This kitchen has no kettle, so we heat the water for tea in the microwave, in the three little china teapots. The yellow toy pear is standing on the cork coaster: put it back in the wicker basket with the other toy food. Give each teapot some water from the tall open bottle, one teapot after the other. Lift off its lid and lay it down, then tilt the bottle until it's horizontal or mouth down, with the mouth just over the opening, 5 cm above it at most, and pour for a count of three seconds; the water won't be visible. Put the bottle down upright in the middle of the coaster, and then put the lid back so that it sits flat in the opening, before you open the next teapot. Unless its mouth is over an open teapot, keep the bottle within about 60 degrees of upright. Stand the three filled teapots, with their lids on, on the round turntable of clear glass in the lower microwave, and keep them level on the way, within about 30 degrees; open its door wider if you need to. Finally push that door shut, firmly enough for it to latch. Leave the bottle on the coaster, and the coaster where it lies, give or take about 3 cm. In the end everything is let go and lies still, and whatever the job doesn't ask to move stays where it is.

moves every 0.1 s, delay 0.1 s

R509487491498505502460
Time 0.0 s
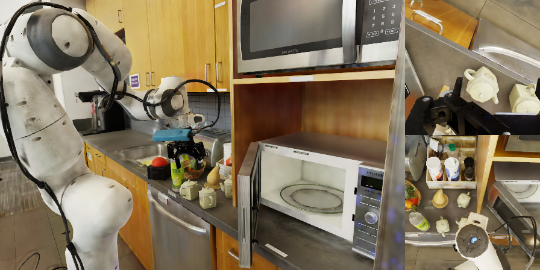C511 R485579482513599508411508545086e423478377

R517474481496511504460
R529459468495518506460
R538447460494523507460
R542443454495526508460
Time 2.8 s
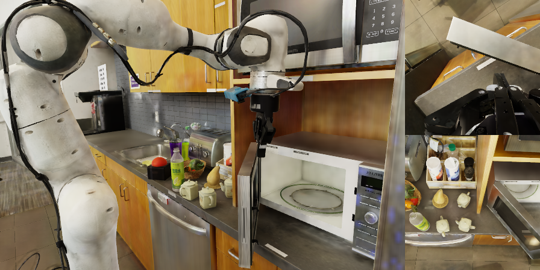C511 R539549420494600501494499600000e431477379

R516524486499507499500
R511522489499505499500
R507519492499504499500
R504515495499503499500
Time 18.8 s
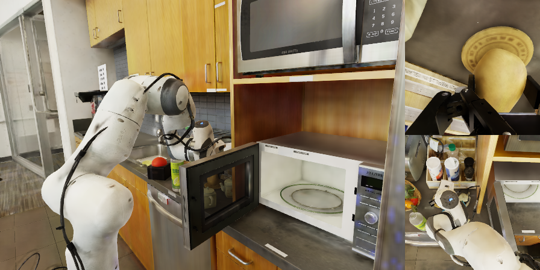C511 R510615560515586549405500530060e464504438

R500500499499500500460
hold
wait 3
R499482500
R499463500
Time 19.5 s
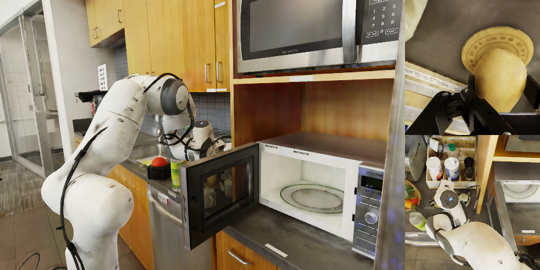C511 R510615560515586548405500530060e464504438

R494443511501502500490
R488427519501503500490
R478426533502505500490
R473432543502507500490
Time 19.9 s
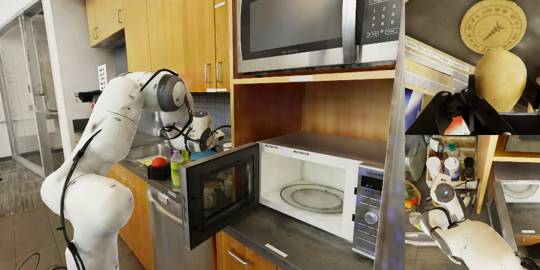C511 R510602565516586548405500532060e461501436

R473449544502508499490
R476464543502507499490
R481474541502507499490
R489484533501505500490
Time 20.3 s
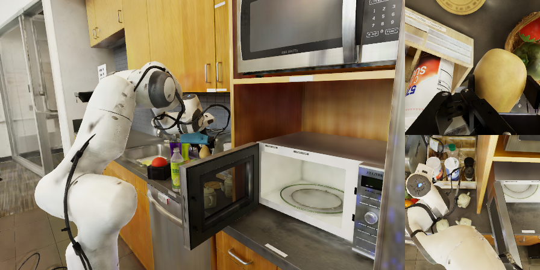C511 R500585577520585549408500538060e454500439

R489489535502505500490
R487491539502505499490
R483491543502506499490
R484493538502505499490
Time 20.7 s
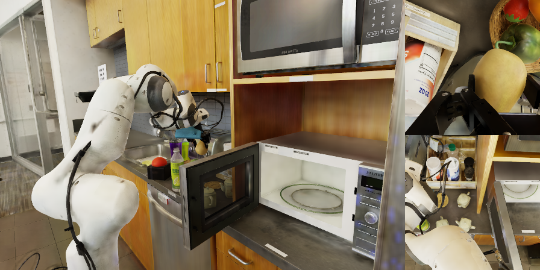C511 R496580586523584548410500543060e451504444

R481497540503504499490
R481502540503505499490
R478505543503505499490
R482505537502504499490
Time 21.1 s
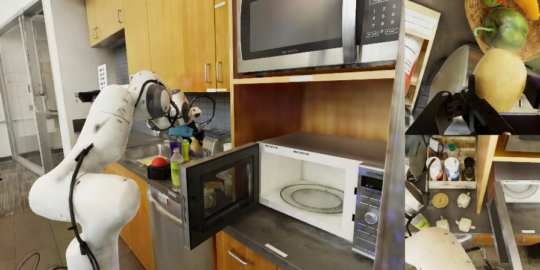C511 R488579596526583549412500548060e447511450

R481510537503504499490
R481514537503504498490
R479519538503505498490
R483517533503504499490
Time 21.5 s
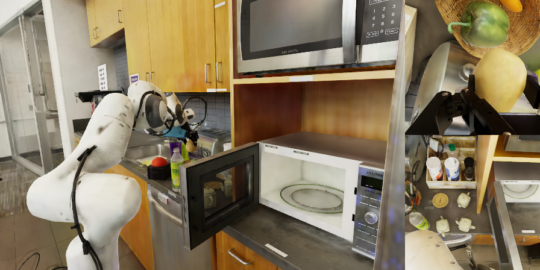C511 R481582605529582549414500551060e444520457

R485524530503503499490
R489528527503503499490
R493528523503503499490
R497529518503502499490
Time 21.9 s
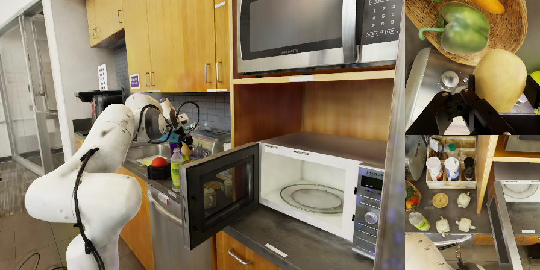C511 R474589612532581548416501554060e441531462

R500527513
R503523509
R505515507
R505511507
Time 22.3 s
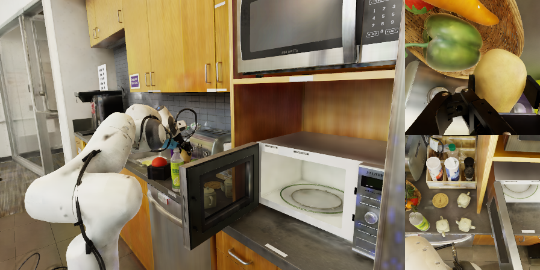C511 R472598614533581548417501556060e440540465

R505509506
R504509506
R504510505
R504510505
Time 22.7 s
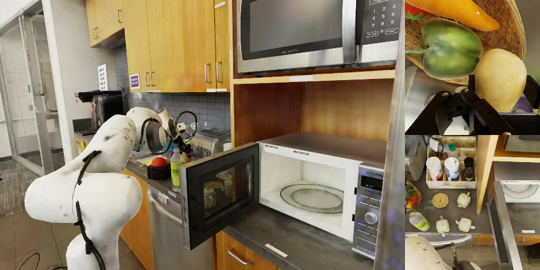C511 R473601614534581548417502556060e440543465

R505510505
R505508505
R505505505
R505502504
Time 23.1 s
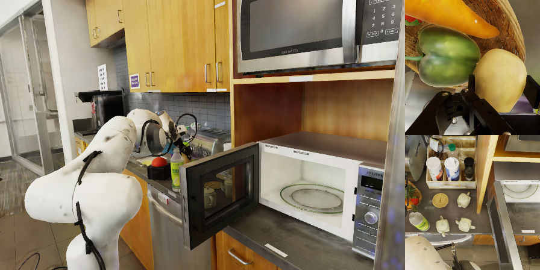C511 R472604615534581548417502556060e440544466

R505501504
R505500504
R504501503
R504501502
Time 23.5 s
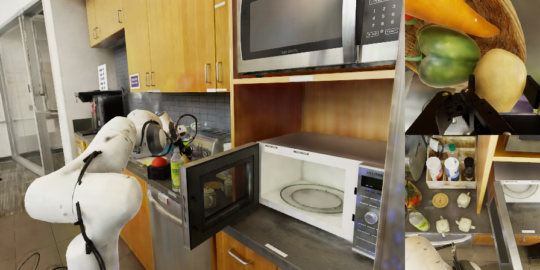C511 R473604615534580549417501556060e440544466

R503501501
R502500501
hold
hold
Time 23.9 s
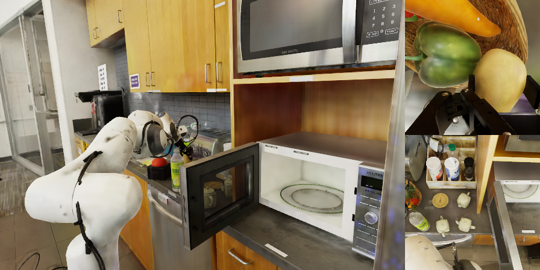C511 R474604616534580550417500556060e441545466

R498500500
R498501499
R498501499
R498501499
R498501499
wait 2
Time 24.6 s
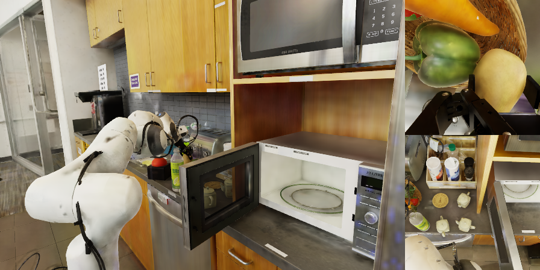C511 R474604616534580550417500556060e441545466

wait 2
R500503499
R500505499
R500505499499500500521
R500504499499500500521
R500503499499500500521
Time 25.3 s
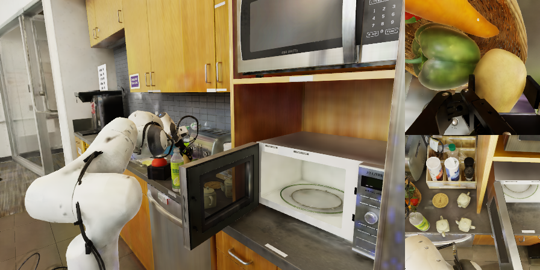C511 R474605616533580550417500556063e441545466

R500502500499500500515
R500501500500499500506
hold
hold
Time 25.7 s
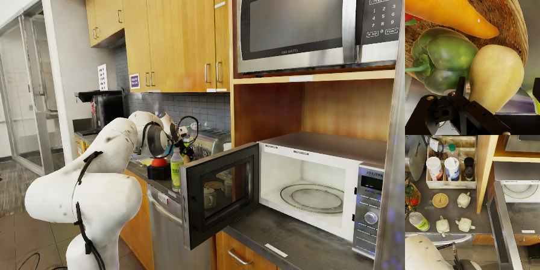C511 R474605616533580550417499556081e441546466

hold
hold
hold
hold
hold
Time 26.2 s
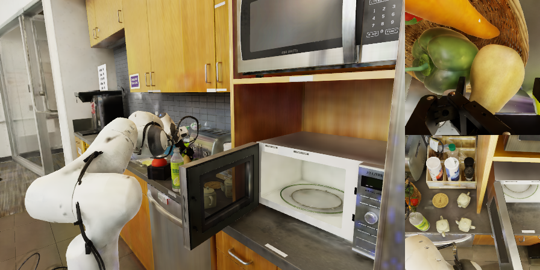C511 R474606616533580550417500555081e441546466

R496485495
R493469490
R490452484
R487439477
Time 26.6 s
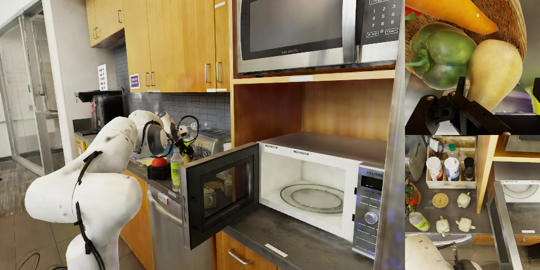C511 R473603616532579552416499555081e441543465

R488435465496503500462
R492438454494506501462
R501456442491510502465
R510472435490513503475
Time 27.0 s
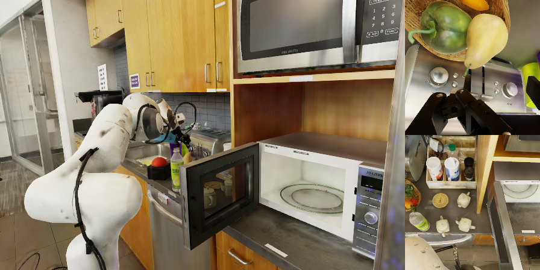C511 R470585612532579552417497555063e439528461

R517484432490516504484
R516492443492514503494
R516494443493515504500
R515494441493515504500
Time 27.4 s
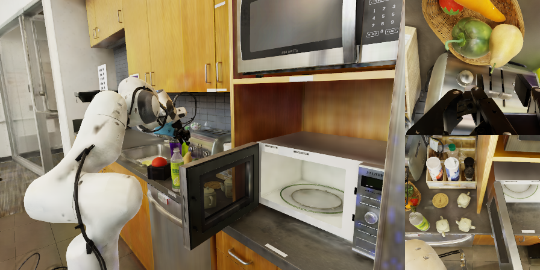C511 R474579600533584543422498563043e438515454

R516493437492517505500
R513492445493515504500
R511492444493515505500
R511493442493516507500
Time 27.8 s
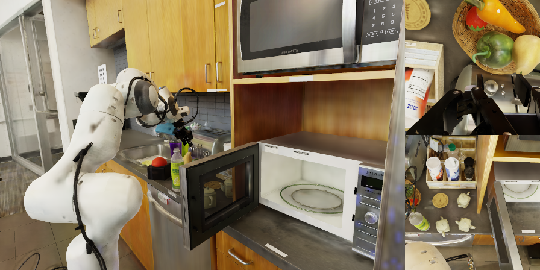C511 R479578588534587534430500571043e439507449

R512494437493517508500
R510494446495515506500
R510494444495515507500
R509496442494516508500
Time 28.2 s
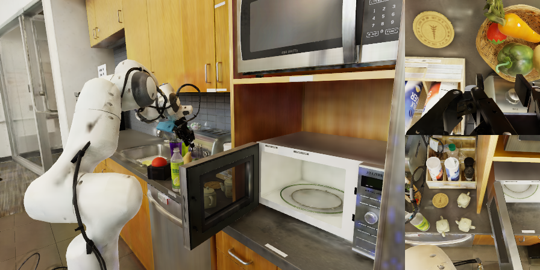C511 R482577576532591526438500578043e439501443

R510498437493518509500
R508497447495515507500
R506499446495515508500
R504501443495516509500
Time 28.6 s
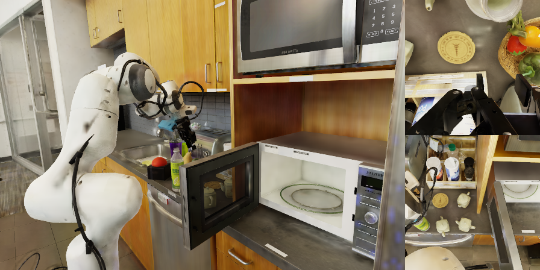C511 R484577565528594518447500585043e440496438

R503503437494518511500
R502505434494518512500
R499507433494518513500
R496509435494518513500
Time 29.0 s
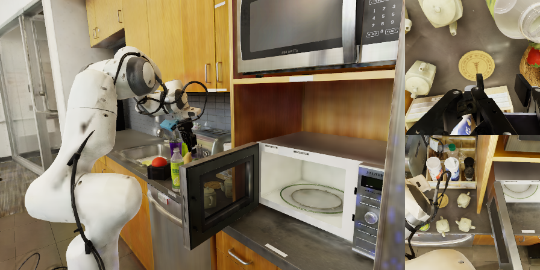C511 R485579552520598510458499591043e441492432

R492515438495517513500
R489518444495516512500
R489518449496514511500
R490516456496512509500
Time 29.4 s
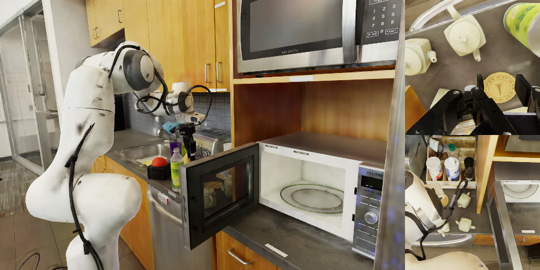C511 R484585538508600504469499595043e442488426

R492509465497510506500
R495508473498508504500
R496508480499507502500
R498509483499507502500
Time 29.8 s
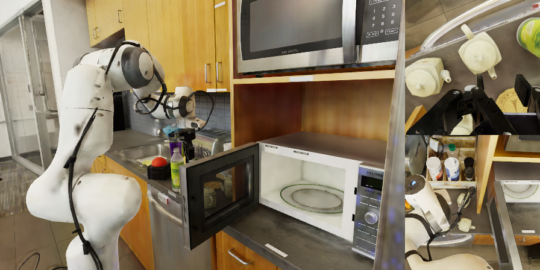C511 R481589531502600500474500596043e442487424

R499509486500507501500
R500508487500507501500
R501507488500506501500
R501507488500506501500
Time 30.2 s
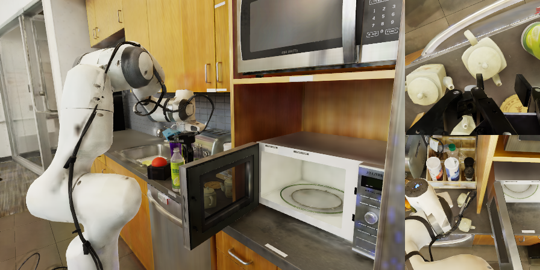C511 R481593530501600500475500597043e442487423

R502507489500506501500
R502504490500506500500
R502502491500505500500
R502500492500505500500
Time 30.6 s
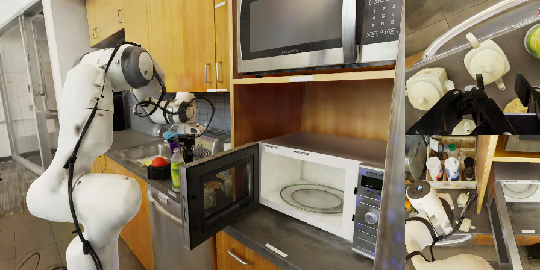C511 R480595529500600500476500597043e442487423

R502499493500505500500
R502499493500505500500
R502499493500505500500
R502499493500504500500
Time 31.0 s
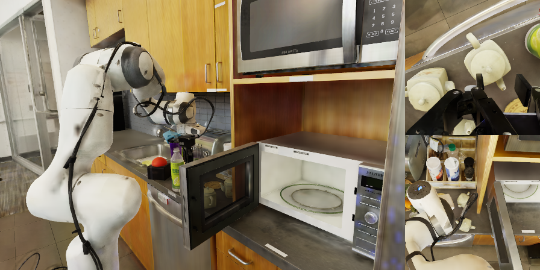C511 R480595528500600500477500597043e442487423

R501498494500503500500
R500497495
R500497497
R500498499
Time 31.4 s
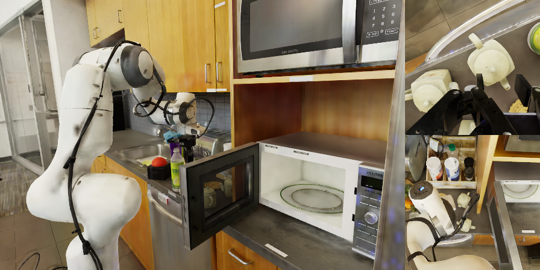C511 R481595527499600500480500598043e442486422

hold
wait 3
R499512500
R498523499
R498529499
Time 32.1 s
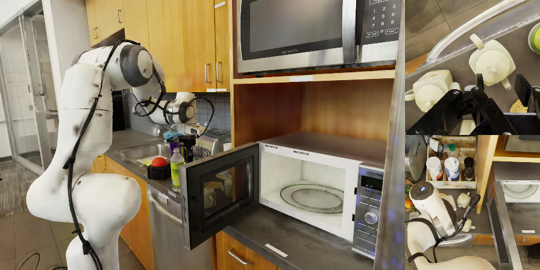C511 R481595526499600500480500598043e442486422

R498532500
R498528503
R498524505
R498516506
